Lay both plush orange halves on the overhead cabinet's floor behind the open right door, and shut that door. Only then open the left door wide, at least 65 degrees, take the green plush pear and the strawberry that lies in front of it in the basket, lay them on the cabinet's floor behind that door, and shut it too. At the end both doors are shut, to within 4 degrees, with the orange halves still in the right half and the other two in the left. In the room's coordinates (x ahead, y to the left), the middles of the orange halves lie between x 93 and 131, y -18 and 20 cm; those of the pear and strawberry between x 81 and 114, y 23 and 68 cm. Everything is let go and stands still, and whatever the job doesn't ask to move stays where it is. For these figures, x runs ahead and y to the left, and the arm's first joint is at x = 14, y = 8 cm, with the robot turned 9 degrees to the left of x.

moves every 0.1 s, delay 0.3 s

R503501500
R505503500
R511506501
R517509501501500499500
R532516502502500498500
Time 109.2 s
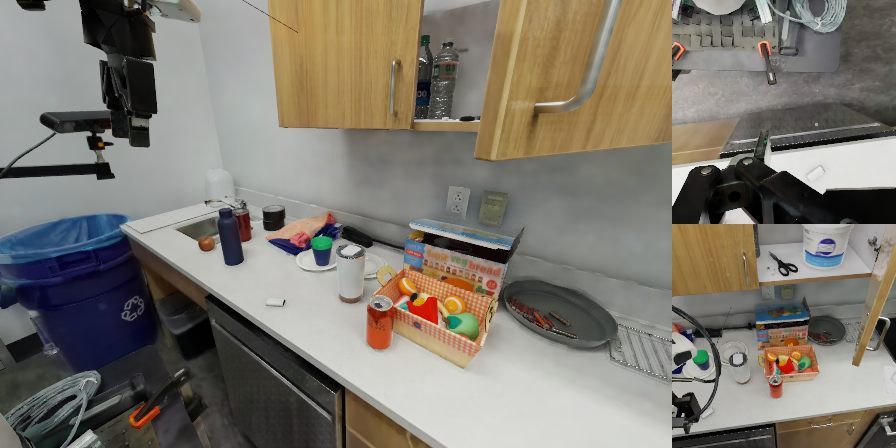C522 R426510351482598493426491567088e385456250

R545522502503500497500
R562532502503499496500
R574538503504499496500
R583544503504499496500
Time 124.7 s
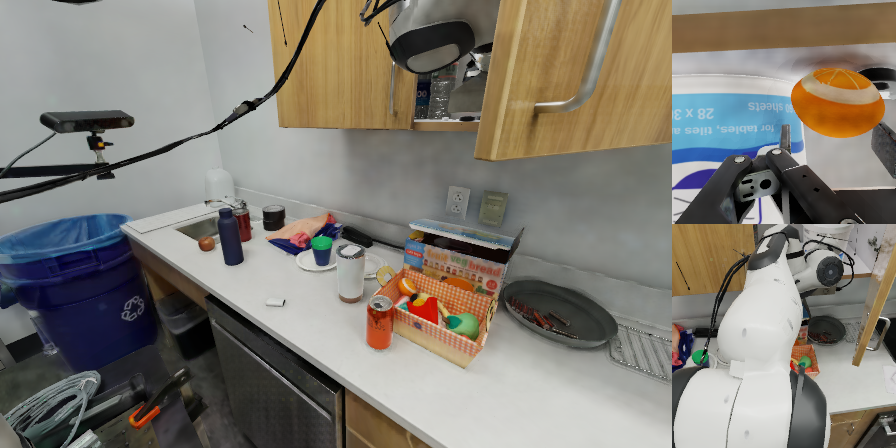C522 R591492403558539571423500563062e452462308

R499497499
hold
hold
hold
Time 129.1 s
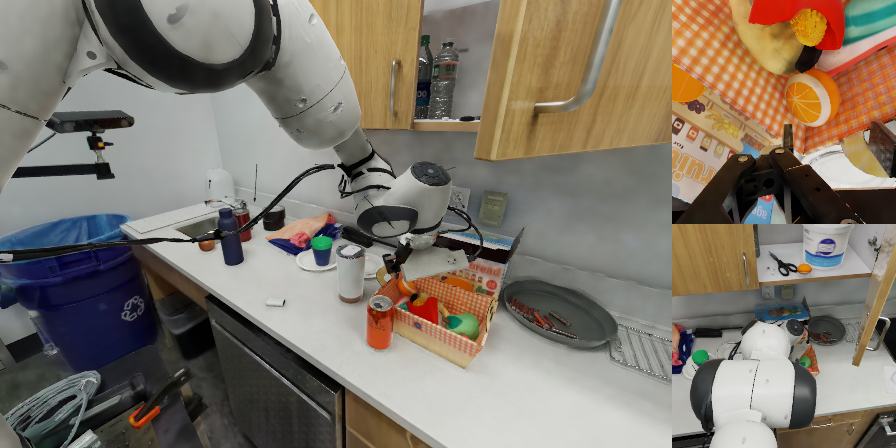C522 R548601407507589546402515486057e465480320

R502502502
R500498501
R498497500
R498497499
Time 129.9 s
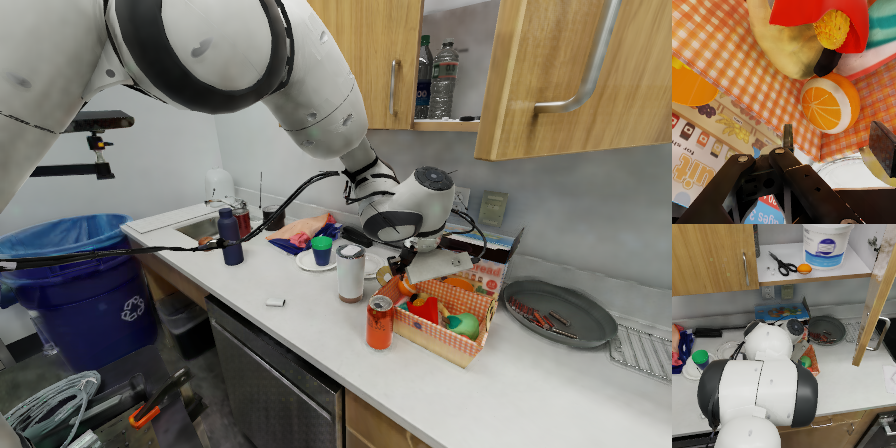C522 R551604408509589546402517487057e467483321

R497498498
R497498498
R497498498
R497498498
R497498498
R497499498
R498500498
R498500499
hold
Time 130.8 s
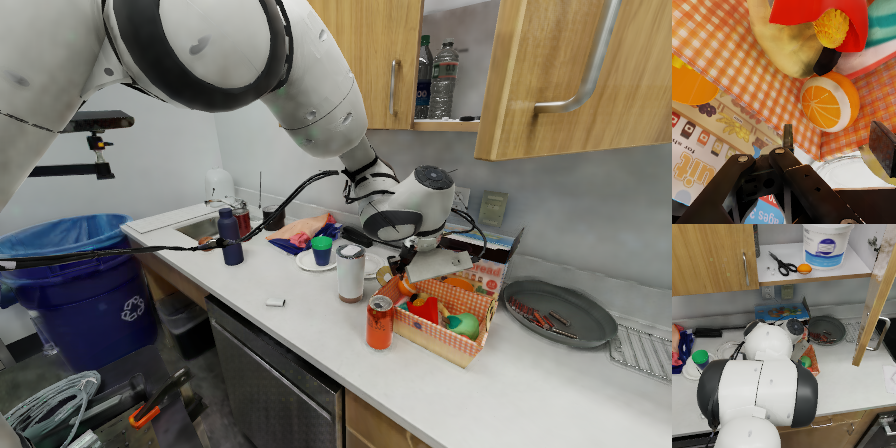C522 R551603408509589546402517487057e467483321

hold
hold
hold
R501506501
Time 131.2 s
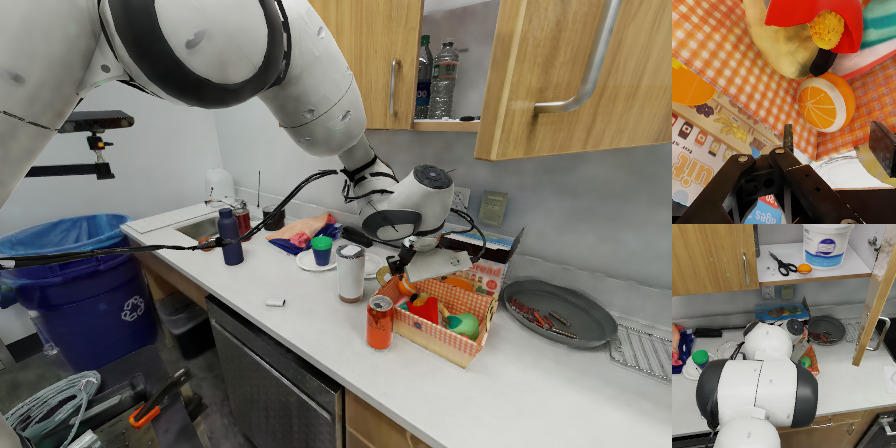C522 R550603407509589545402516486057e467483321

R501511502
R502517503
R503522504
R504525506
R506527508
R508527510
R509526512
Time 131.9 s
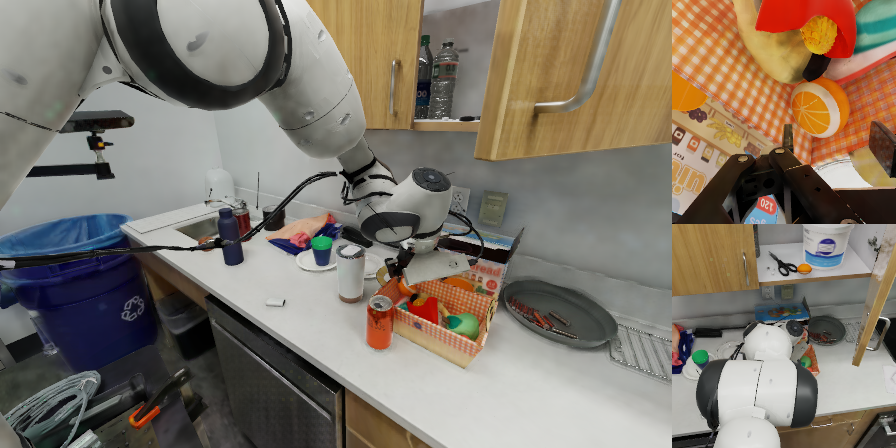C522 R549605407508589545402515486057e467483321

R511525513
R512525513
R513523513
R513522512
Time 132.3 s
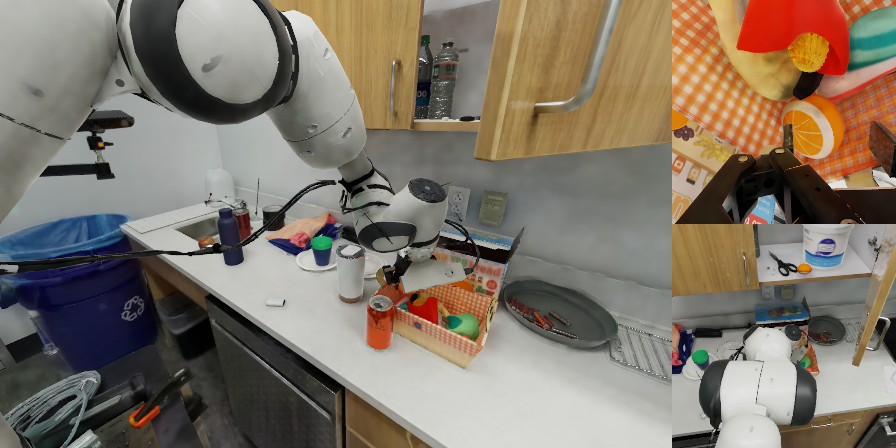C522 R548611407507590544402515486057e468486322

R513519512
R512517511
R511514510
R510511510
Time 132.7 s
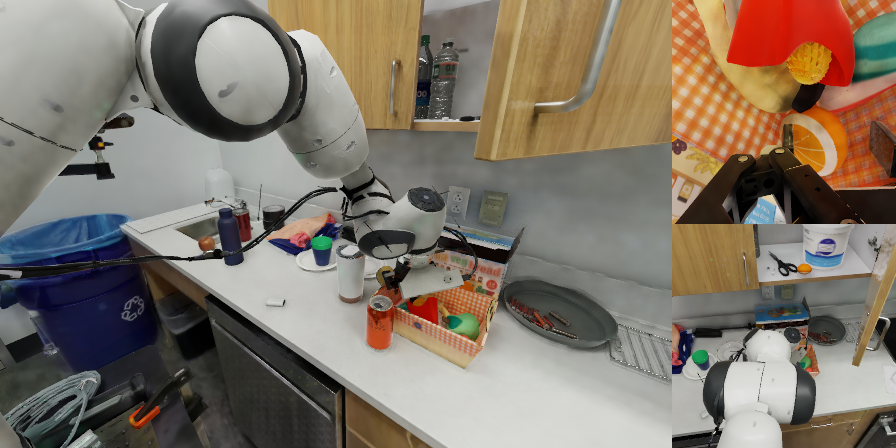C522 R548615408507590544402514487057e470489324

R510510509502498498500
R509509509502498498500
R509509509
R509509509
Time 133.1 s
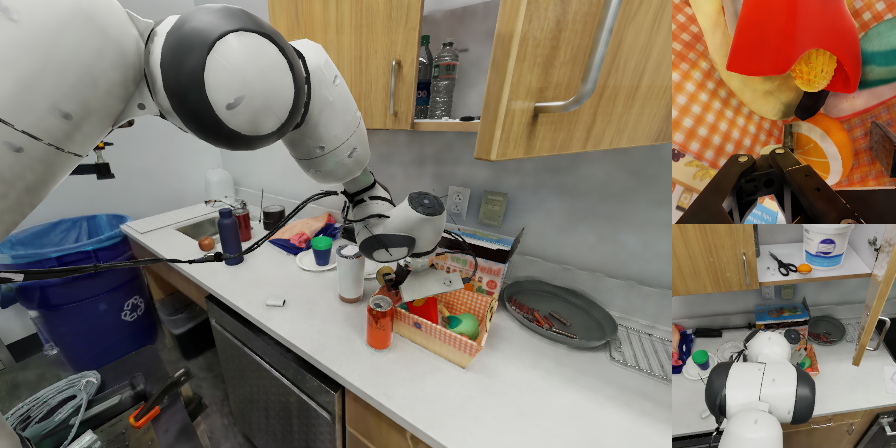C522 R549617408508590544402514487057e471491324

R508508508
R507507506
R504504503
R502500501
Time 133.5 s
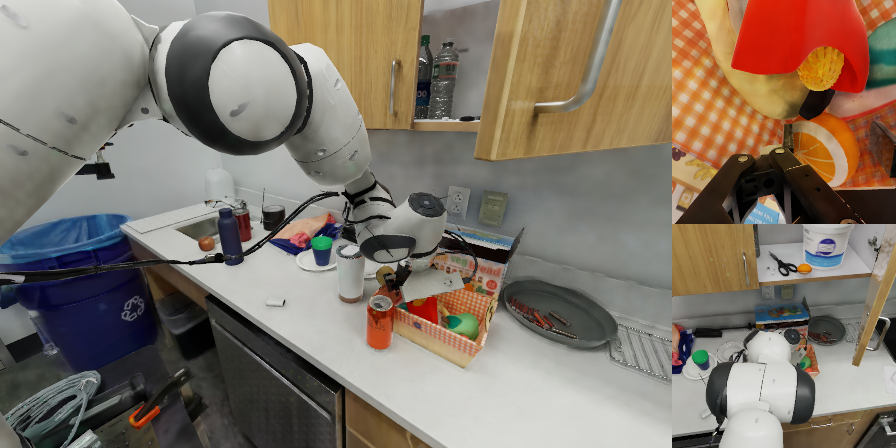C522 R550618410508589544402515487057e471492324

R501498499
R500496498
R500496498
R499496498
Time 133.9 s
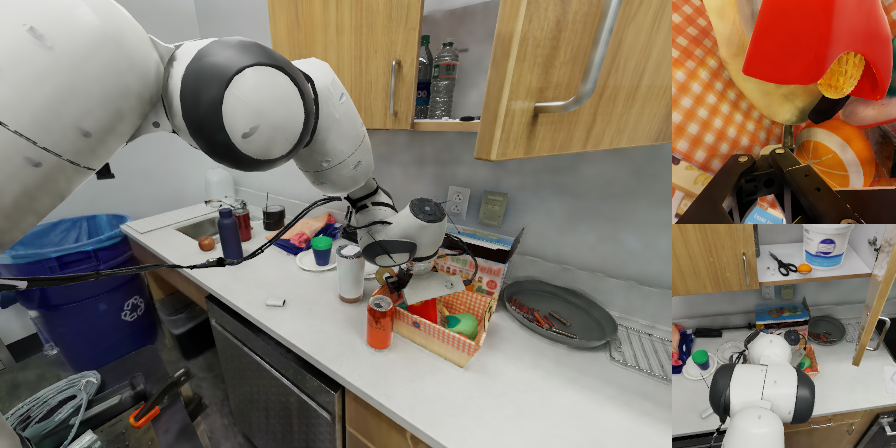C522 R551620411508589545402517486057e472495325

R499497498
R499497498
R499497499
R498497499
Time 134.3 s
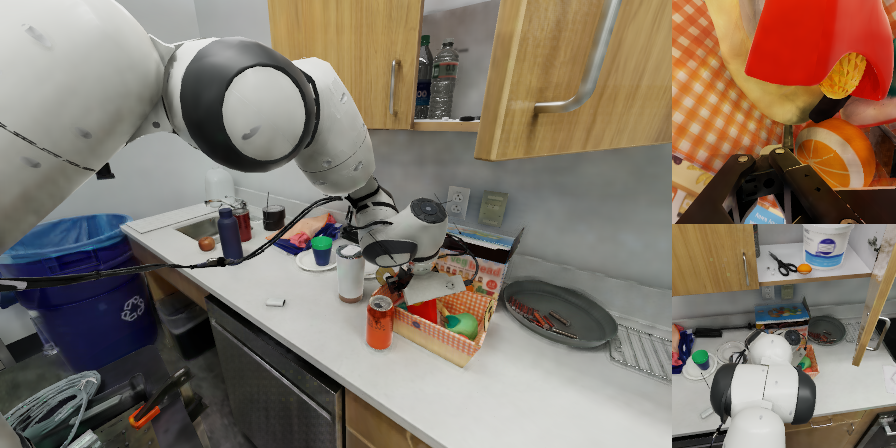C522 R551620411508589546402517486057e473495325

R498497499
R498497499
R498498499
R498499498
R497500498
R497500498
R497500498
R497501498499500501460
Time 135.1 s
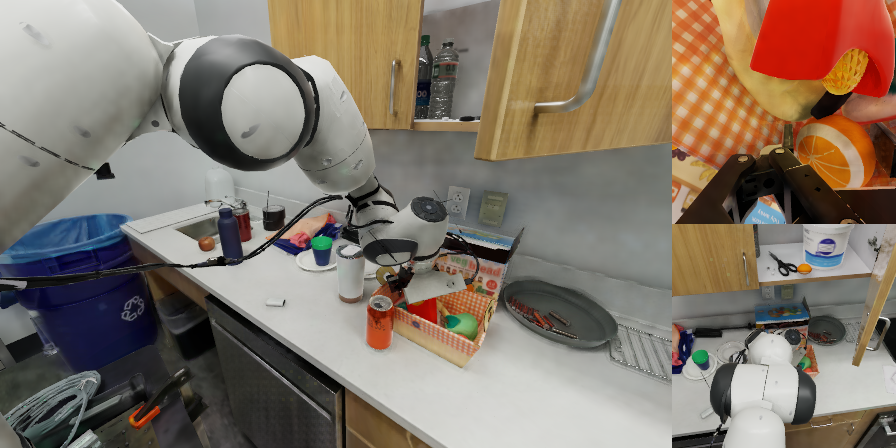C522 R552619411509588546402517486057e472495325

R497501498499500501460
R498501498499500501460
R499501498499501500460
R500501498500501500460
R500501499500501500460
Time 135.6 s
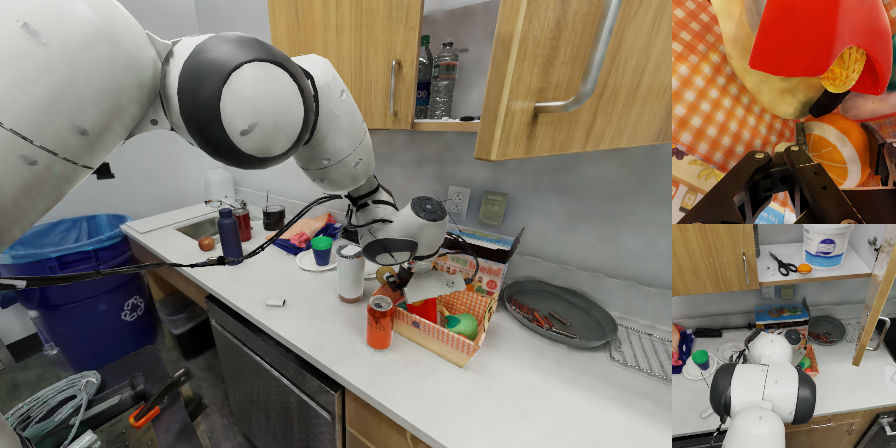C522 R551619411508589546402517486041e472495325

hold
hold
hold
hold
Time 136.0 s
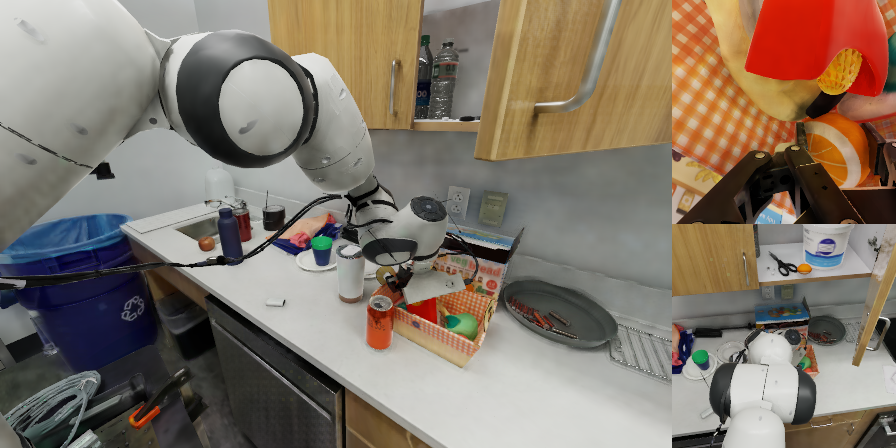C522 R551619411508589545402516486041e472494324

R501494499
R501487499
R500480497
R499474497
R498466495
R496460494
R496448490
R496438487
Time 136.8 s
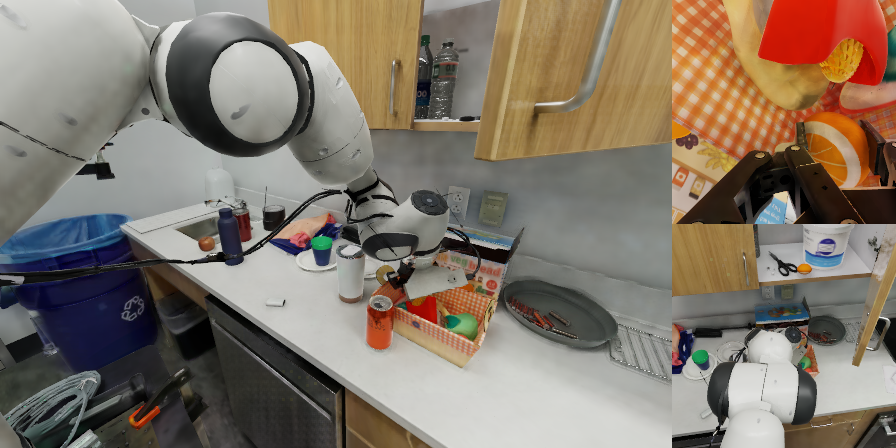C522 R552614410509588546403517486040e471491324

R497432480501506502490
R498429474502513503490
R498432466505522504490
R499436462507528505490
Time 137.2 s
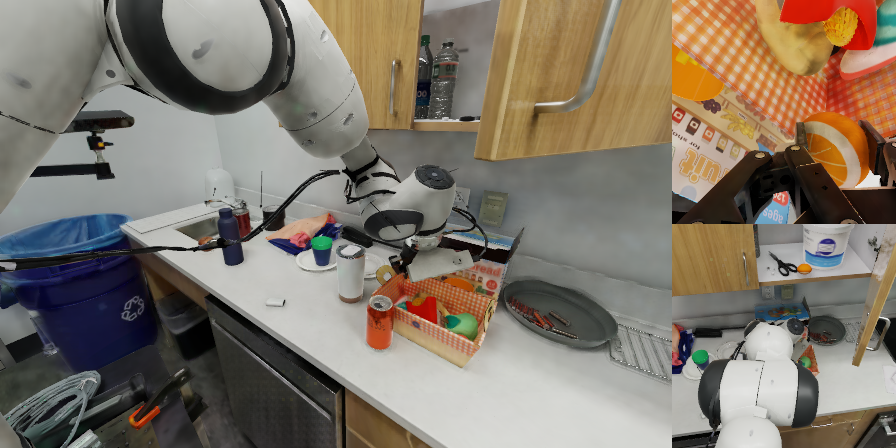C522 R552600408510588547402517488040e467482320

R500439459509532505490
R502440457510534504490
R504439459511535504490
R505438461511535504490
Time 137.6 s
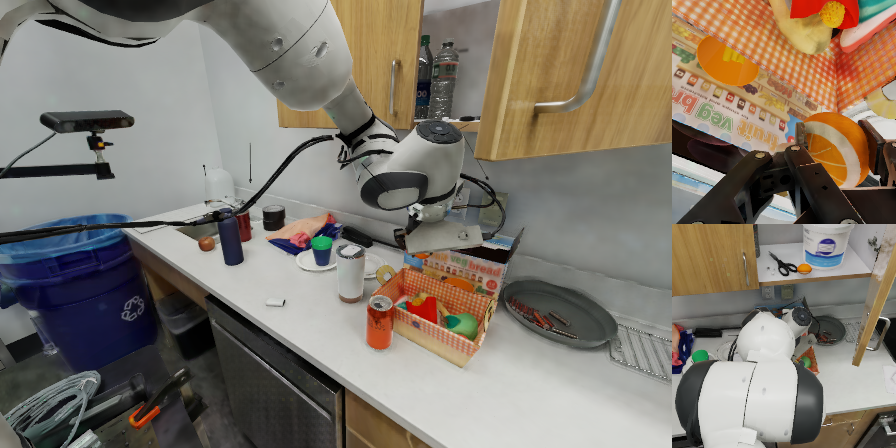C522 R554579399517586548401514510040e458469313

R508437465511535504490
R510436469511535503490
R515431473509531500490
R519427474507527497490
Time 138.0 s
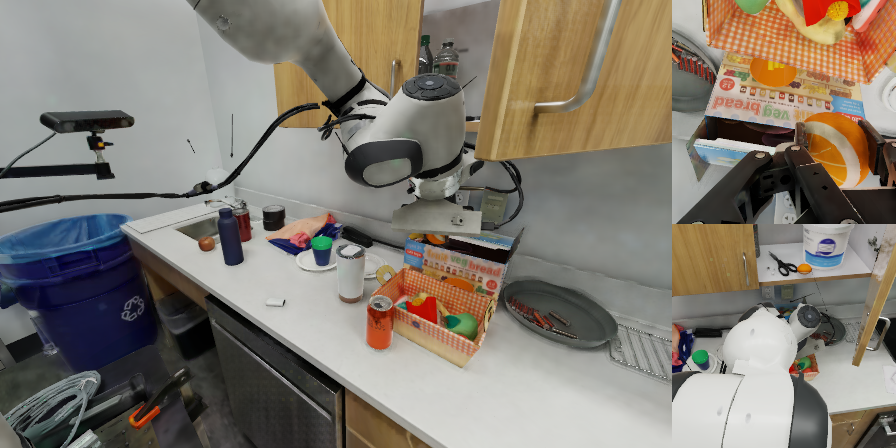C522 R557562386531582548411507545040e448458305

R526421477506524494490
R532416478505523492490
R537413481505522491490
R541411485505522491490
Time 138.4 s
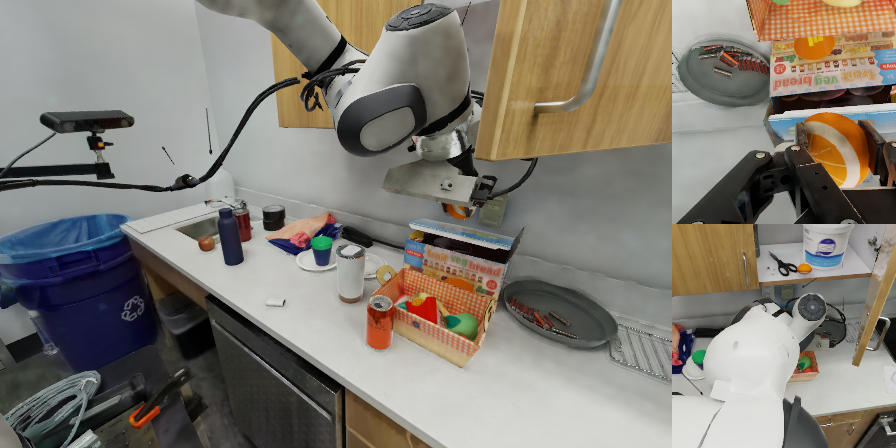C522 R563542375545579542431501572040e438452299

R546411489505521491464
R549412491504521491466
R556424495503519492466
R561436500503518492466
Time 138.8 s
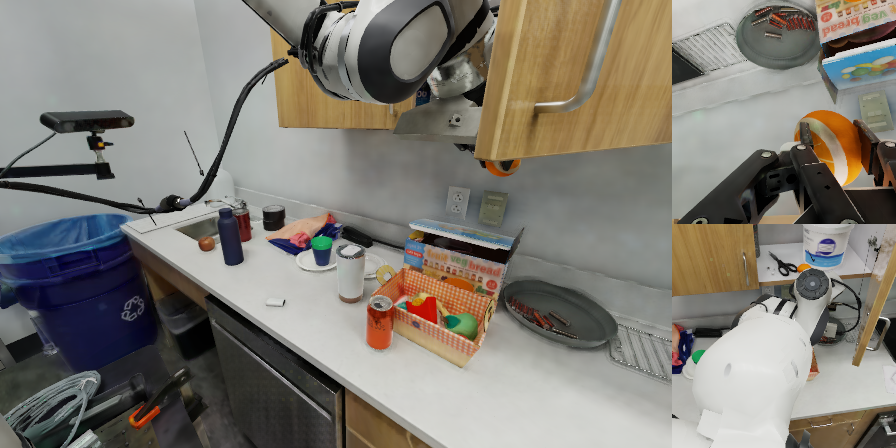C522 R573517366560572533451501587034e433449294

R570457508501512492490
R579475516499507492490
R585492522498503493490
R589502526499501494490
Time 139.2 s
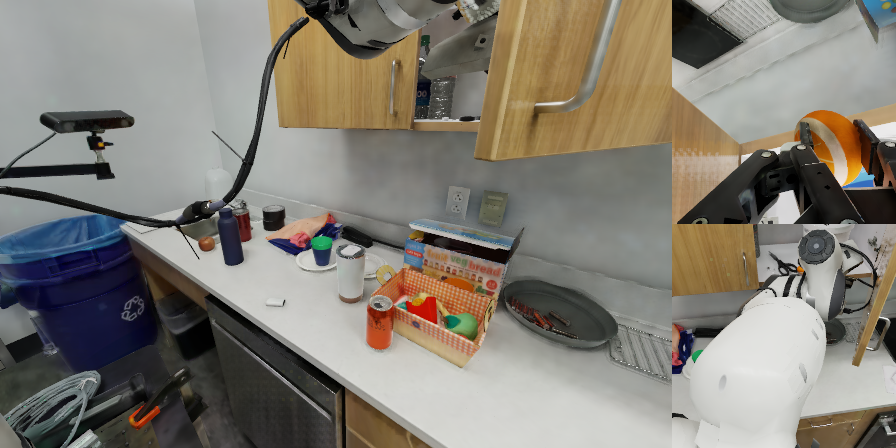C522 R584495360570567525470497595034e435450293

R585506527498499494490
R580506527498498494490
R565507525498498495490
R552507523499497496490
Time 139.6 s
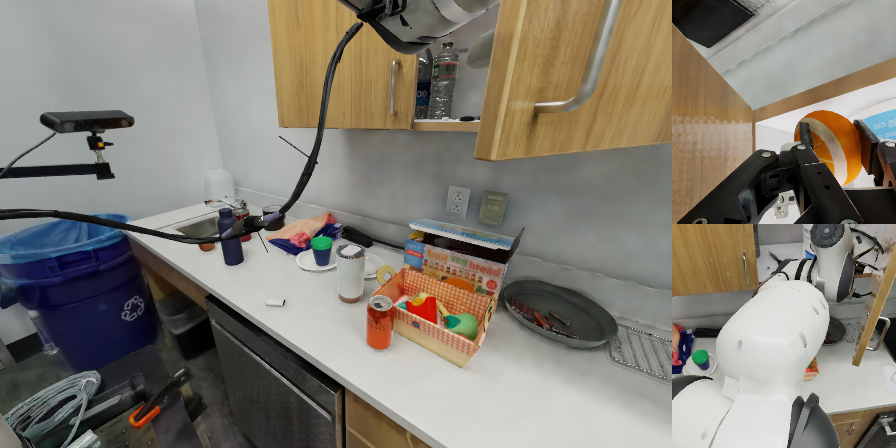C522 R603491361575563521475497597034e447457302

R538509521499497497490
R527511519499496497490
R519511517499496498490
R515512516499496498490
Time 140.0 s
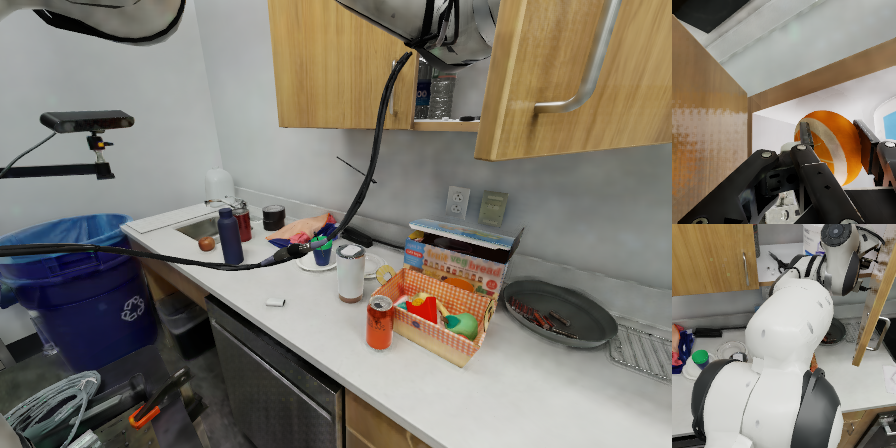C522 R619495364577561519477499597034e460468308

R512507515499496498490
R511504514499496498490
R510501514500496497490
R510500513500496497490
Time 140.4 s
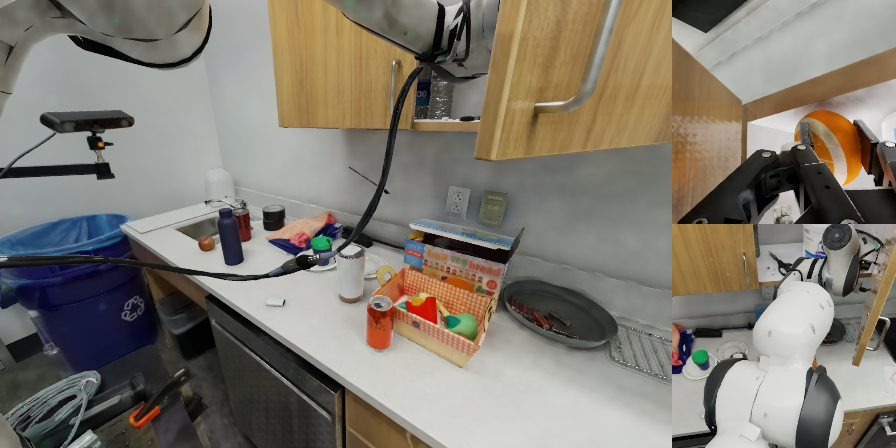C522 R622499365577561519477499597034e464472310

R510500513500496497490
R510501513499496498490
R509500512500497498490
R508499510
R505498507
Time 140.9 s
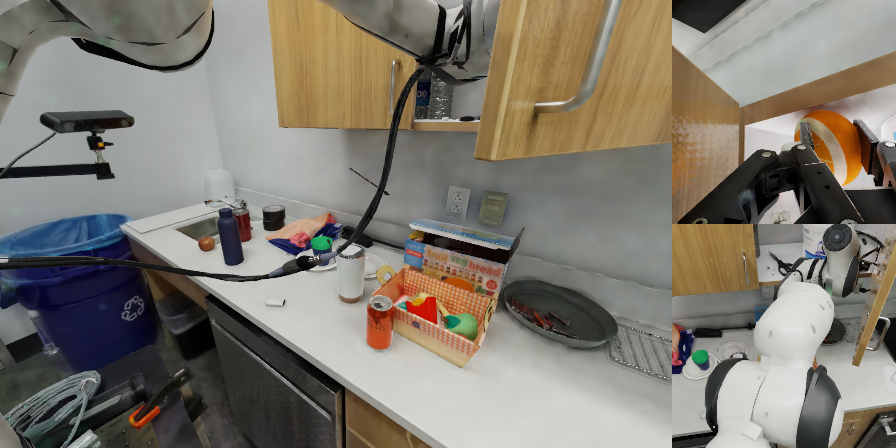C522 R623499366577561520475499597034e465473310

R503498504
R500498501
R499497500
R498497499
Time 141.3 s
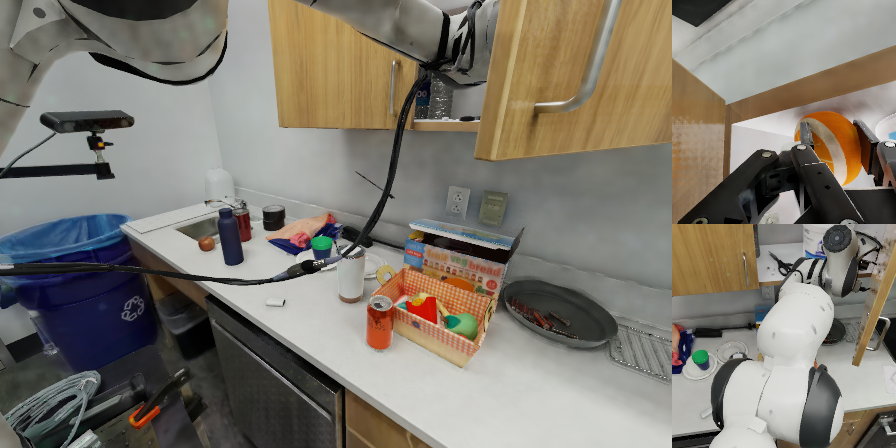C522 R625500368577560521473500596034e467476311

R497498498
R497498498
R497498498
R497498498
R497498498
R497498498
R497498498
R497499499
R497500499
R497501499
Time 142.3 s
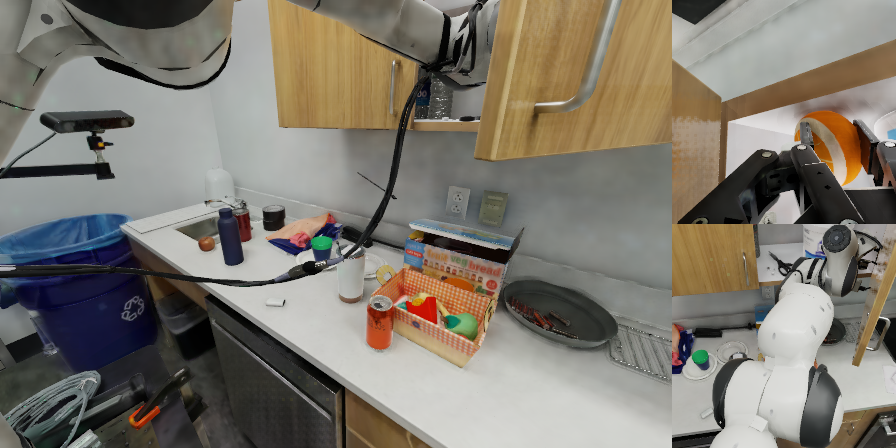C522 R626499369578559522473500596034e468476311

R498501499
R498501499
R498501500
hold
hold
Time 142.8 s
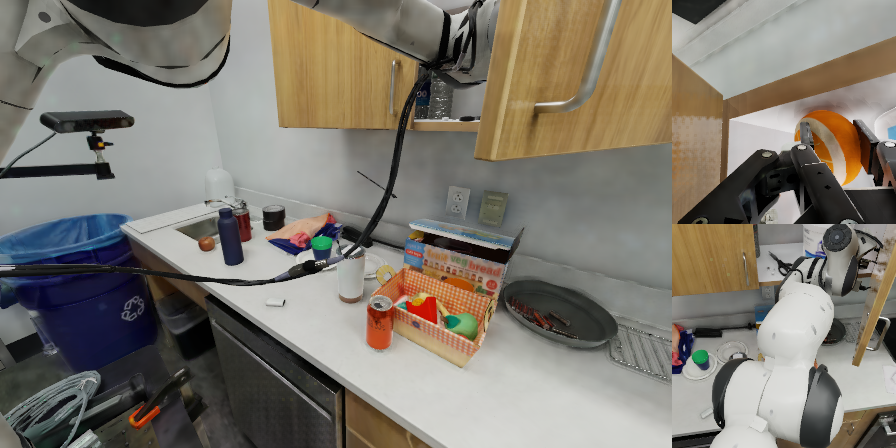C522 R626499369578559522473500596034e468476311

hold
hold
hold
R500500501499500499520
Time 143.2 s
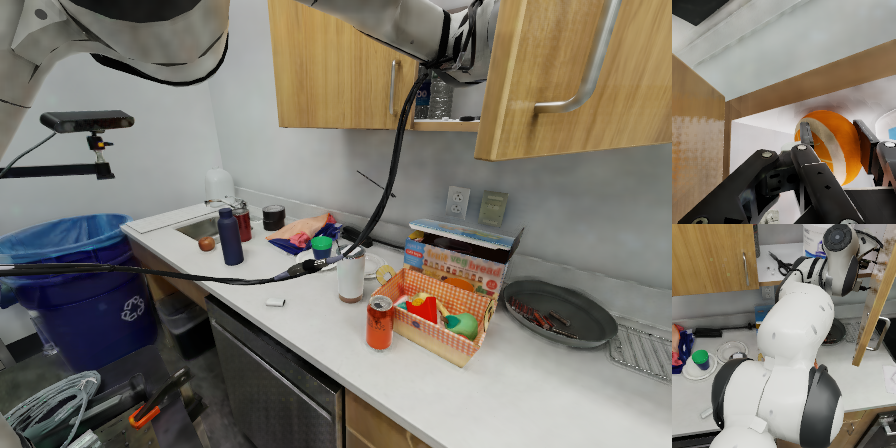C522 R625499368577560522473500596034e467476311

R500500501499500499520
R500500500499500499520
R500500500499500499515
hold
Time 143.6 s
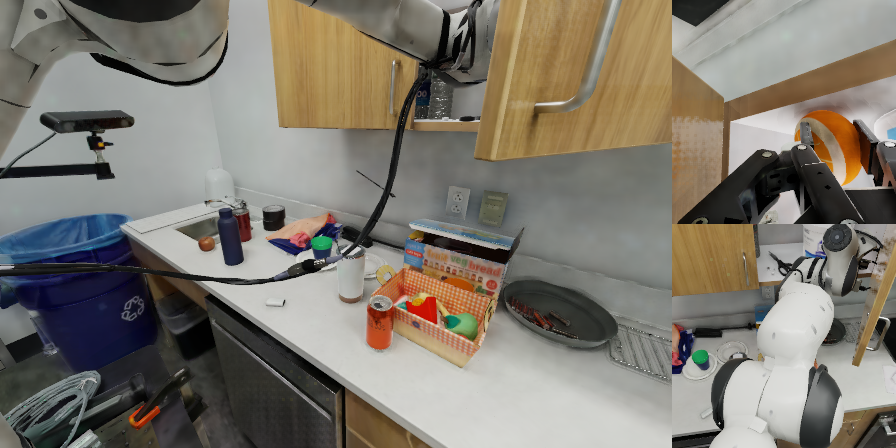C522 R625499369577560522473499596036e467476311

R501498498
R502498498
R502499498
R501499498
